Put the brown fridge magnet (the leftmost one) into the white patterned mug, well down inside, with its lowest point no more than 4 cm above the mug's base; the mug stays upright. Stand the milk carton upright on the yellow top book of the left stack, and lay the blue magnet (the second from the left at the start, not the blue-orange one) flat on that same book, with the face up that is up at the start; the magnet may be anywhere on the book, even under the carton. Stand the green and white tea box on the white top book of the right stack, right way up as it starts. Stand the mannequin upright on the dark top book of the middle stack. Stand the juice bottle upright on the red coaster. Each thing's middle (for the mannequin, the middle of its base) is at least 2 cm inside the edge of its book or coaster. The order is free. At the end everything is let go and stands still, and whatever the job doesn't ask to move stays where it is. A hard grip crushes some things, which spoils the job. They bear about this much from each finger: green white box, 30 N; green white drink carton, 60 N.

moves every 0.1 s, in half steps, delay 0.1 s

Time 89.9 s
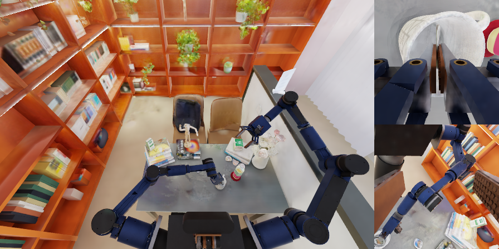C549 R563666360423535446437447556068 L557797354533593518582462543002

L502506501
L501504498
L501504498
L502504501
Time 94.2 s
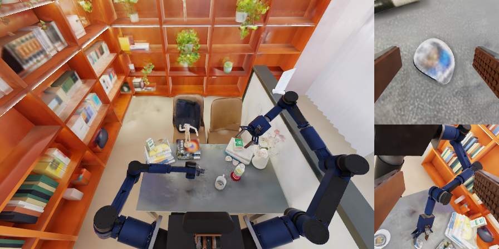C549 R563666360423535446437447556068 L513805389521581555594499466071

hold
hold
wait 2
L502504501
L503510504
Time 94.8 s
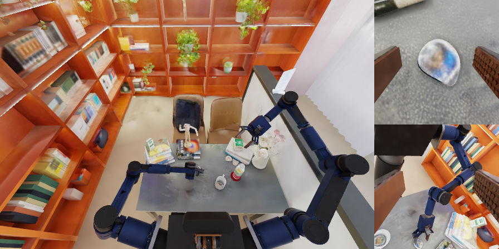C549 R563666360423535446437447556068 L512805390521580556594500465071

L504512506
L504512506
L503510504
L503508504
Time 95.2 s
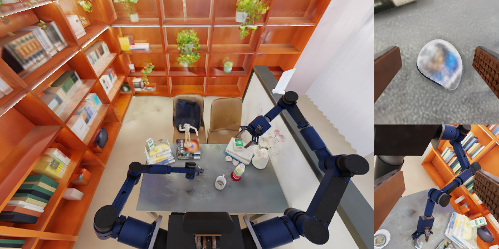C549 R563666360423535446437447556068 L513808391521581556594500465071

L503508504
L501506503
L502506501
L502506501
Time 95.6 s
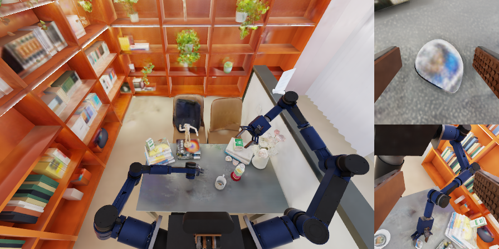C549 R563666360423535446437447556068 L513809392521581556594500465071

L500506500
L500506500
L500506500
L500506500
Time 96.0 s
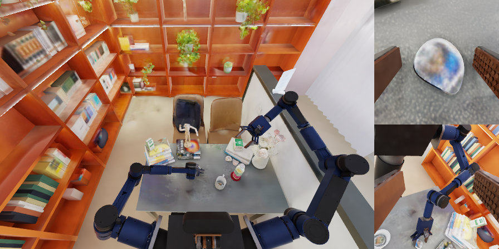C549 R563666360423535446437447556068 L513810392521581556594500465071

L502504501
L501504503
L499506502
L500504500
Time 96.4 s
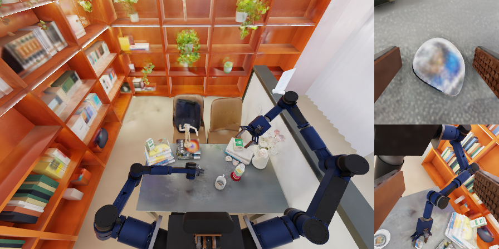C549 R563666360423535446437447556068 L513811392521581556594500465071

L500504500
L500504500
L501504498
L501504498
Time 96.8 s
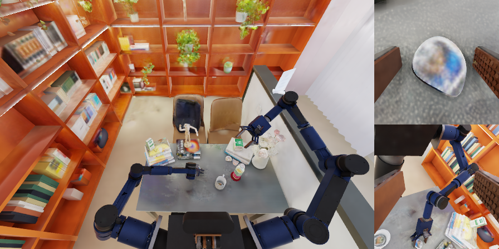C549 R563666360423535446437447556068 L513812392521581556594500465071

L500504500
L500502500500500500495
L500500500500500500495
L500500500500500500491
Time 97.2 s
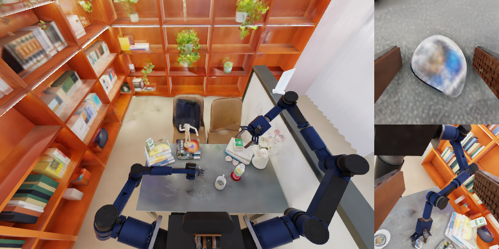C549 R563666360423535446437447556068 L513813392521581556594500465069

L500500500500500500491
L500500500500500500491
L498498499500500500491
L500496496498500499491
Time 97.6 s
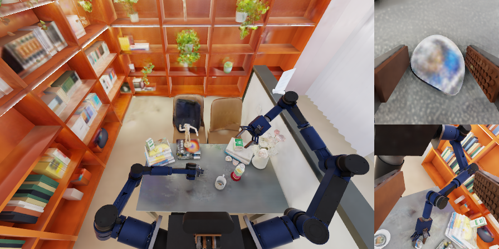C549 R563666360423535446437447556068 L514812392521580556593500464058

L498496499500500500495
L500498500500500500495
L500500500500500500495
L497500501500500500506
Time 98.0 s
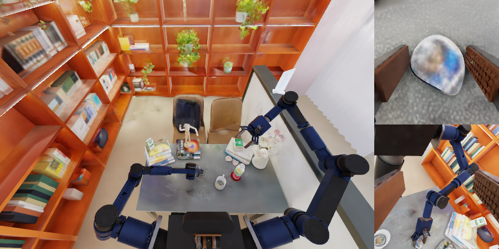C549 R563666360423535446437447556068 L513812391521581555593500464058

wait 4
L500488500500500500508
L500476500
L501452503
L501434503
L503414504
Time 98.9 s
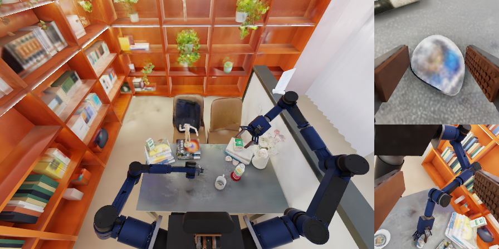C549 R563666360423535446437447556068 L513805391521581555593500464058

L503400504
L502396505
L501398507
L502420505
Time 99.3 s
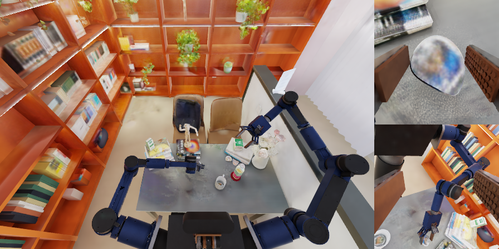C549 R563666360423535446437447556068 L514785391521581555593500464058

L502438505
L501468503
L501490503
hold
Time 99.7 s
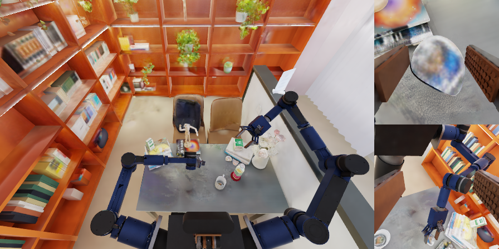C549 R563666360423535446437447556068 L514774392521580556593500464058

hold
L481502520500492500500
L437504572498470499500
L375510626498444499500
L315514657498424499500
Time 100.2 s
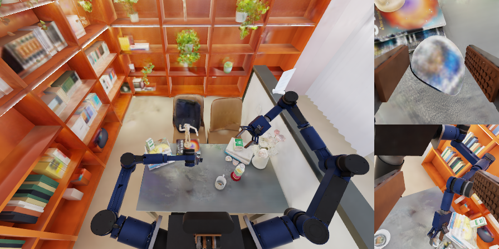C549 R563666360423535446437447556068 L500775406509581558599499486058

L272516654497412501500
L253516630499410502500
L262514594502418501500
L301510557502436501500
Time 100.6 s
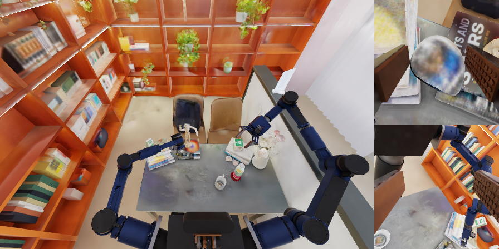C549 R563666360423535446437447556068 L457778432476581553591500542058

L376506527501460503500
L454502509499484502500
L496502500
hold
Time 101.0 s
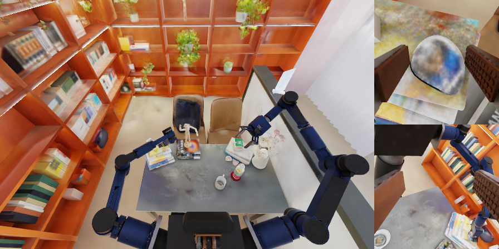C549 R563666360423535446437447556068 L434779438462581546577500563058

hold
hold
L500512500
L500522500
L500518500
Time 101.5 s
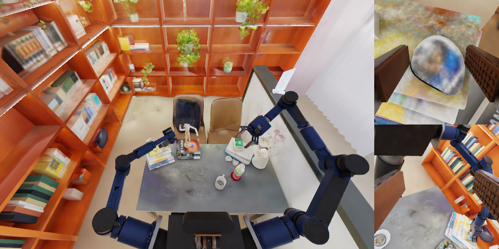C549 R563666360423535446437447556068 L434780437462581545577501563058

L500512500
L500510500
L500506500500500500514
L500502500500500500511
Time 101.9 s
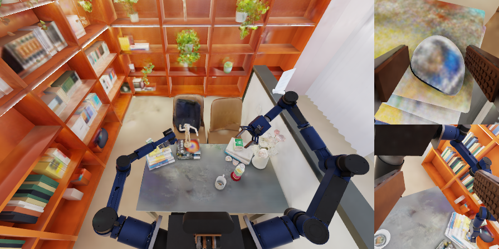C549 R563666360423535446437447556068 L434783437462581545577501563059

L500500500500500500508
hold
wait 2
L498480499
L498460499
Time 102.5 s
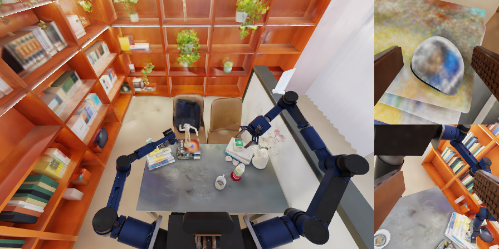C549 R563666360423535446437447556068 L434783437462581545577501563069

L501438503
L501426503
L501432503
L499442502
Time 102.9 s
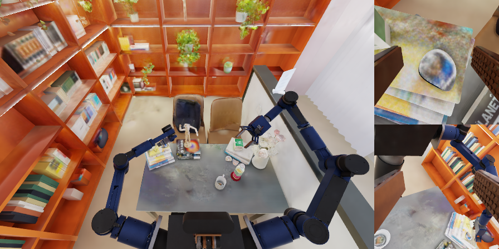C549 R563666360423535446437447556068 L434770437462581545577501563069

L500468500
L500490500
hold
hold
